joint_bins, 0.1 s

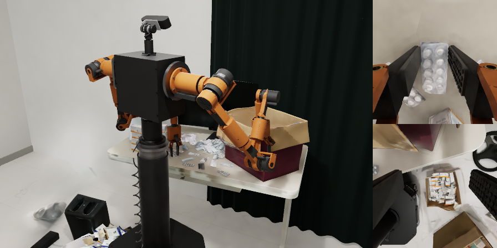R joints 122 -66 -83 -117 30 134 9, 374 -404 215, 25 1 -97, -1 -100 -1, 73. L joints -102 -86 143 -99 -13 102 55, 384 205 14, -1 -2 -100, -94 34 0, 33. Camera -1033 -1088 918, 72 61 -34, 64 -76 0

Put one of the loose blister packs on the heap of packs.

128 128 128 128 128 128 128 255 126 127 127 125 127 133 128 80
